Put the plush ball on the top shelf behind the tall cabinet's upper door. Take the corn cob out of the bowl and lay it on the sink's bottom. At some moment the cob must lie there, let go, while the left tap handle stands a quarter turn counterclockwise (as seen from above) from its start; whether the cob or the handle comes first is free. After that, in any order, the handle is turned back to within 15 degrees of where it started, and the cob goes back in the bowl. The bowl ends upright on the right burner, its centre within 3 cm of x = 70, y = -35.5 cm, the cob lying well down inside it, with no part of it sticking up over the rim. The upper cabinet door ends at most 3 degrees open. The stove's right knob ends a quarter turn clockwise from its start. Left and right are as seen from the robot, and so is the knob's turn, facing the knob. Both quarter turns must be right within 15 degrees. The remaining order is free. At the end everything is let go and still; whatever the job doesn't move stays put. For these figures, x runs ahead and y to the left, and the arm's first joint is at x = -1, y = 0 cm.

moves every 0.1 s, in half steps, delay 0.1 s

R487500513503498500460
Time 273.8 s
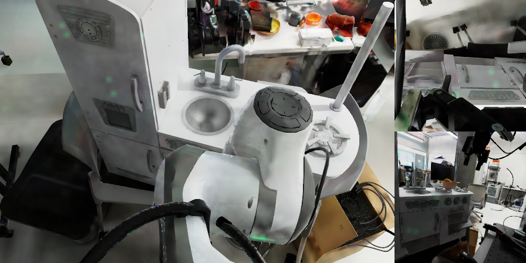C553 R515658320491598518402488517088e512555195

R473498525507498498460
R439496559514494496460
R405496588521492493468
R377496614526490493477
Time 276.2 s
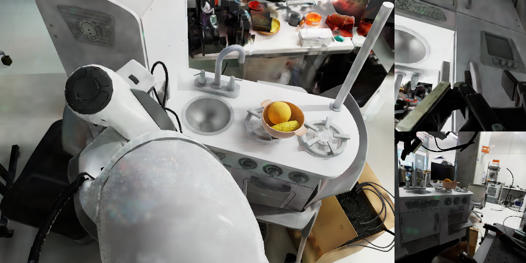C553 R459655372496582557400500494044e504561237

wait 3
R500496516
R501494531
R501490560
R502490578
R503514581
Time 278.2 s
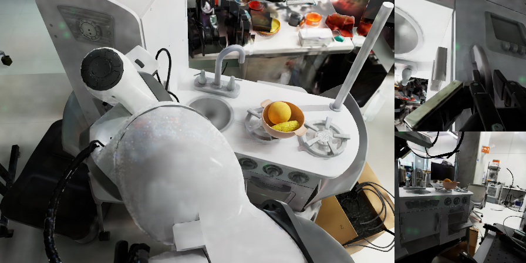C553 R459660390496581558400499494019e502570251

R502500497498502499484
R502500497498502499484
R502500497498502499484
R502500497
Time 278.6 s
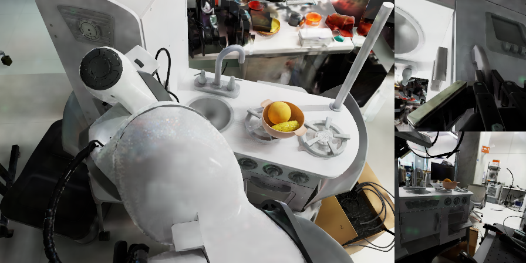C553 R459660390496582558400500494016e502570251

hold
hold
hold
hold
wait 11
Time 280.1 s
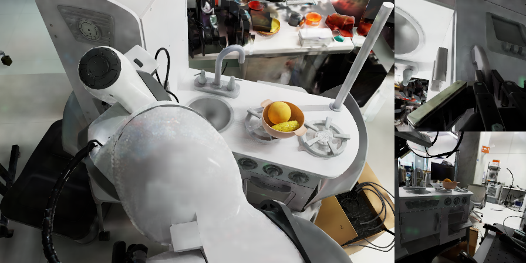C553 R459660389497582557400500494016e502570251

hold
R496500486500506500490
R487500472500512500490
R473500451500524500490
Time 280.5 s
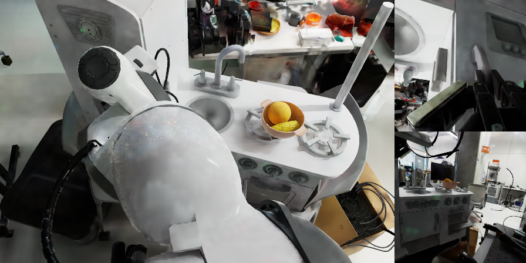C553 R458660389497582557400499496016e501569251

R460500431501530498490
R442500416501538498490
R428500407501544498490
R415500405501546498490
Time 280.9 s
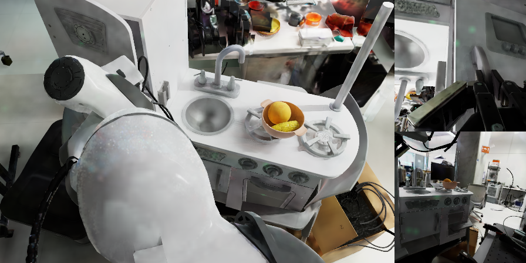C553 R453660381508582556401499515015e497567246

R405500407501546498490
R399500418502544497490
R398500430501544496490
R396500441501546493490
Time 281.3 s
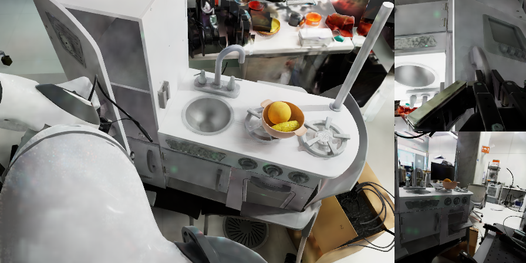C553 R439660368521583552409497540016e489567242

R393500449501546493490
R384500457498548493490
R374500462497548495490
R377500472495544496490
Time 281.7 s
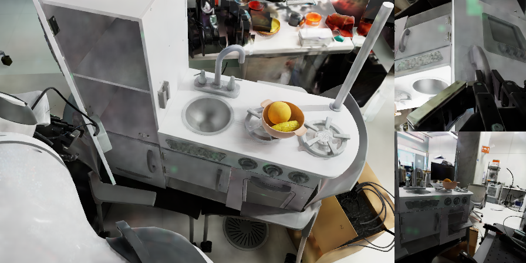C553 R426660362534582546422498562016e479572245

R381502480495540496490
R393502487496532499490
R403502490496526499490
R425502495496514499490
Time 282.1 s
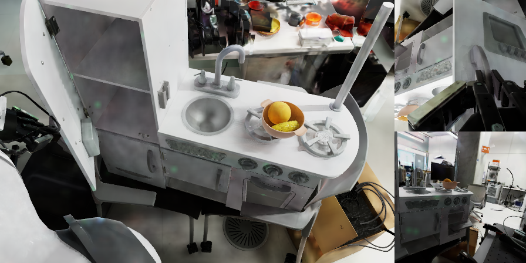C553 R413660359545581538437498578016e467583250

R442502495494506501490
R455502495
R462502496496496502490
R467502497496494502516
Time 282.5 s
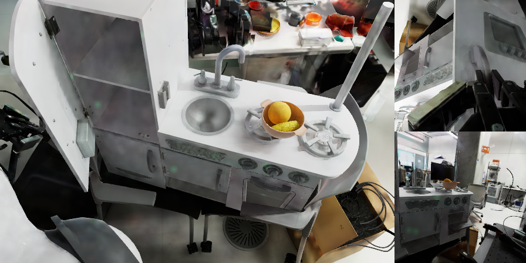C553 R409660359548581534443499582016e462590253

R468502495496492502516
R470502496496492502516
R480504502499494502509
R497510510
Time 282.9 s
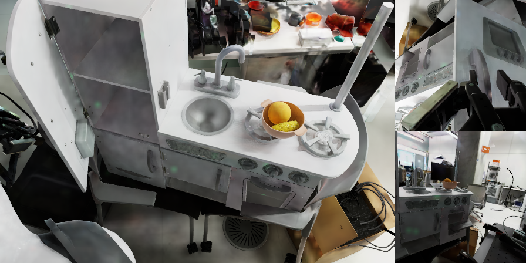C553 R405658357547582534441500581032e460592253

R509516517
R512514517
R509508515
R503500510
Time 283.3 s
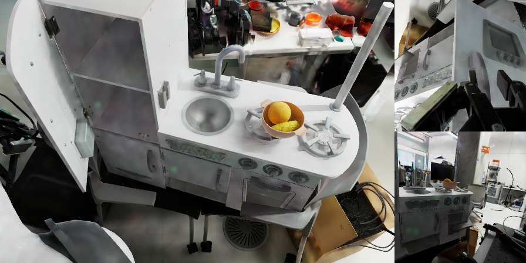C553 R405660357547582533441501581032e460593253

R496496505
R493496502
R494498501
hold
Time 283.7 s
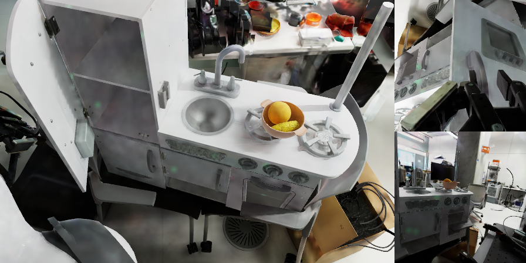C553 R405660358546582533441501581032e460593254

hold
R503498500
R504498498
R504498498
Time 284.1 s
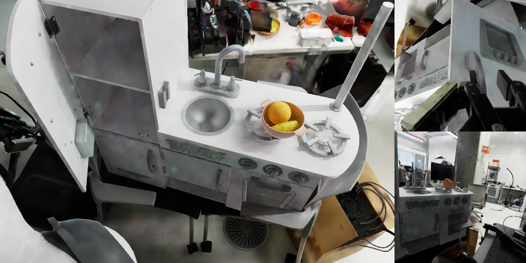C553 R405660359546582534440500580032e460593254

R504498498
R502500497
R502500497
R502500497
R502500497
R502500497
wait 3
R487494490
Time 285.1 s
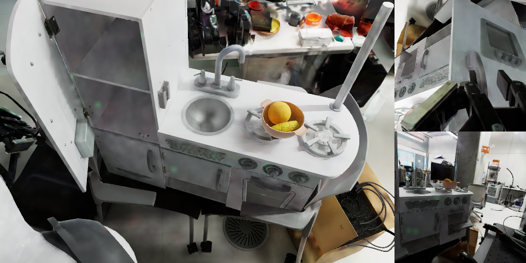C553 R405660359546582534440500580032e460593253

R475488480
R466480456500490500500
R464472433501478498500
R483468418501464498500
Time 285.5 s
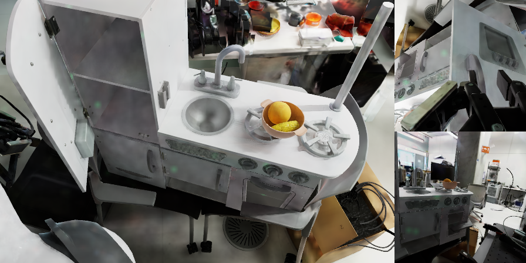C553 R402659356544583535438500579032e461591252

R507466407502454497500
R558468416501448496500
R602470428499444494500
R642480436498442493500
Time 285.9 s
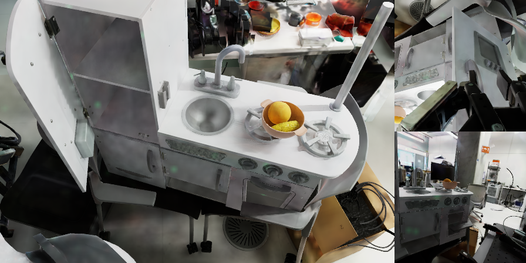C553 R398653347534582546423496563032e469577243

R669498437496442492500
R686518438493442489500
R692530440489442489500
R701524465485444490493
